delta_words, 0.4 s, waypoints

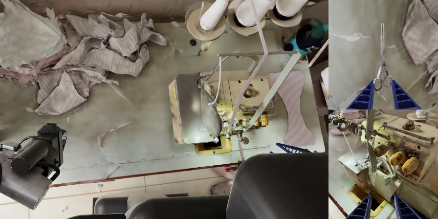R 497 821 52, -70 37 61, 66 2 75, 32. L -106 924 88, 15 90 41, -6 -40 91, 25. Camera 1012, 20 96 18, 98 -20 0

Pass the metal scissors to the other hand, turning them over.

R left 24 down 5 near 7 tipaway 1 ccw 2 tipleft 1 close 1 L right 12 up 8 tipaway 4 ccw 2 tipright 5 close 6
